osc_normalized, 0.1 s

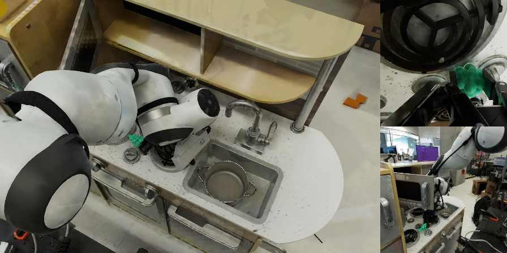R 645 85 25, -13 52 -85, -97 9 20, 34. Camera 282 -281 950, 45 26 -86, 50 -87 0

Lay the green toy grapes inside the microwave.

[0.013, -0.044, 0.116, 0.000, 0.000, 0.000, 1.00]
